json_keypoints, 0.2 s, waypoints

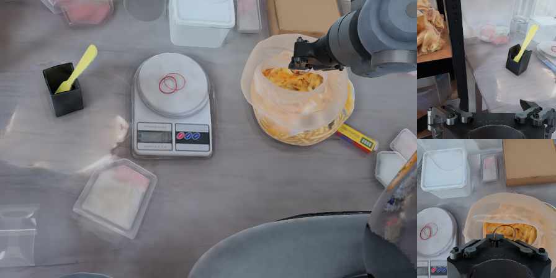R 461 -141 168, 37 7 -93, -7 -99 -10, 2. L 300 446 108, 75 -32 -58, -38 -93 2, 103. Camera 6 195 853, 40 -22 -89, -8 -98 20
{"right": {"points": [416.6, -149.0, 279.1, 461.6, -130.1, 168.9, 460.1, -152.1, 166.8]}, "left": {"points": [210.0, 483.9, 177.3, 277.0, 388.5, 109.5, 323.4, 502.6, 106.6]}}

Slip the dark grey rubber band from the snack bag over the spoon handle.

{"right": {"points": [411.3, -150.0, 289.1, 459.3, -128.4, 180.8, 458.8, -148.3, 178.5]}}
